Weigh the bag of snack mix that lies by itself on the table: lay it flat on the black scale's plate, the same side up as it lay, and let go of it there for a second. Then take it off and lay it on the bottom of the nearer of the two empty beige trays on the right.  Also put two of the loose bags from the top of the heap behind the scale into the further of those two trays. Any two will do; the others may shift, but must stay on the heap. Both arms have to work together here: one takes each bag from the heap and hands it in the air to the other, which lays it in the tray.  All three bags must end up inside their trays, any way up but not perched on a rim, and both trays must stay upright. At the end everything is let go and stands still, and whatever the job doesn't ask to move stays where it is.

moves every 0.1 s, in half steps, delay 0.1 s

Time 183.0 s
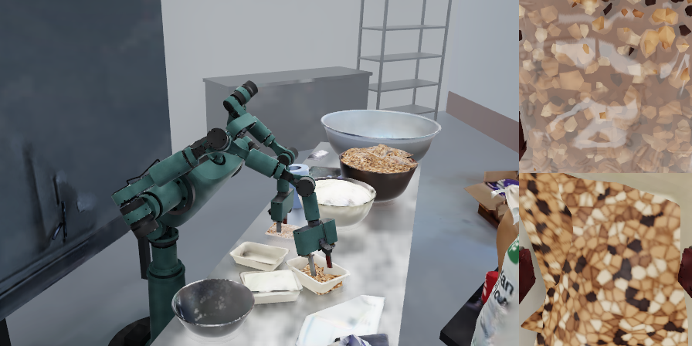C520 R546700587518596478423500436064e466600606 L517707670499600501536500593060e472589703 E500541

R502428499 L502434499
R500482500 L501484502
hold
hold
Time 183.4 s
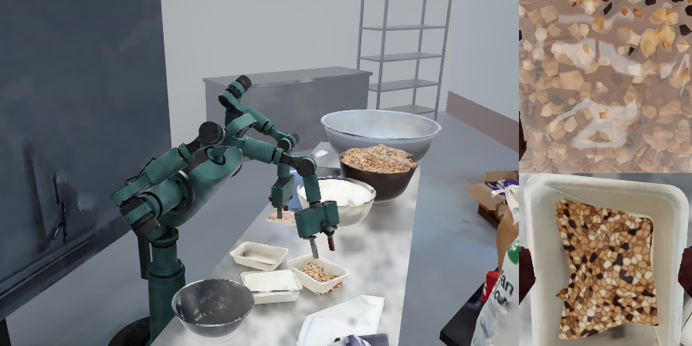C520 R547687587519596478423501436064e462596605 L518695669500600500536500593060e467584710 E500541

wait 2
L502446510494500502490
L503392518489500505490
L515380537489498505490
L521390556491500504490
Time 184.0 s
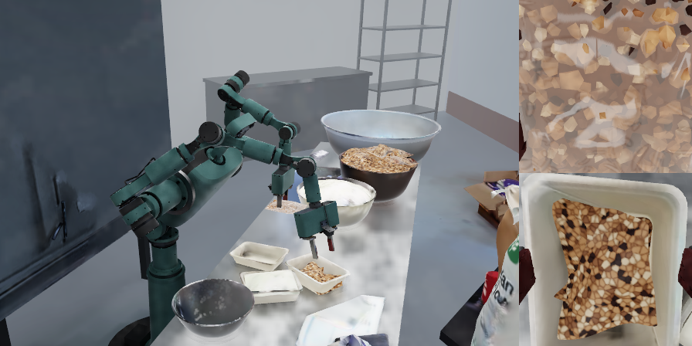C520 R546687587519596478423500436064e462596605 L518682673496600496536505593060e466580716 E500541

L533422584
L543452603
L549478612
L550490616502498499490
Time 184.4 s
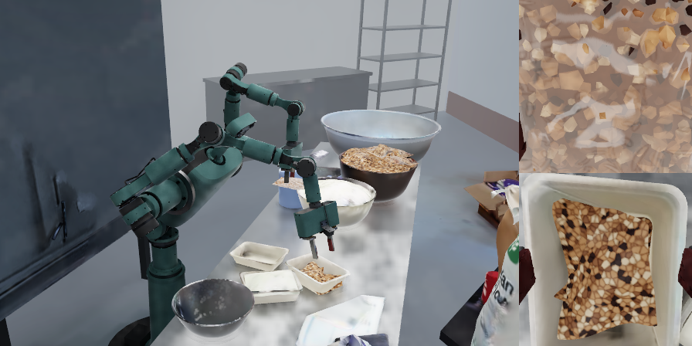C520 R546687587519596478423500436064e462596605 L526667691496600493537508593060e467572731 E500541

L548494616
L550494616501500497490
L550494616
L550494616502500499490
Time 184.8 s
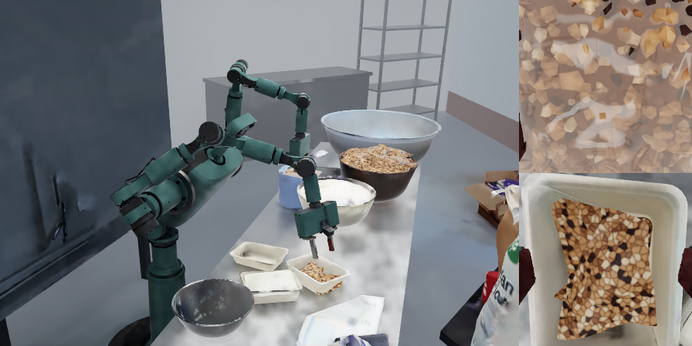C520 R546687587519596478423500436064e462596605 L536666717497600494537507593060e473569742 E500541

L550496616504500498490
L550496616
L548496616502500499490
L549496618504500498490
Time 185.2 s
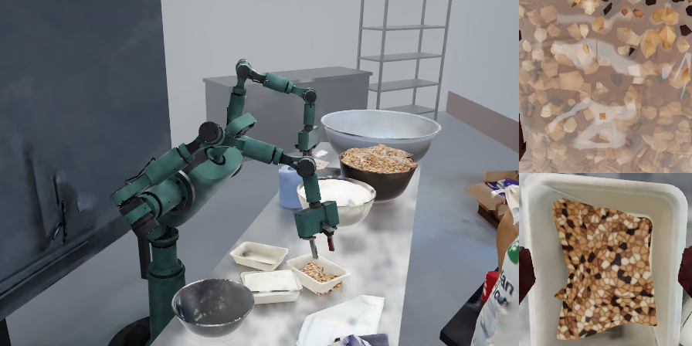C520 R546687587519596478423500436064e462596605 L547664742498600496537504593060e480567755 E500541

L548498616
L548500616502500499490
L546510615
L545518613503498501490
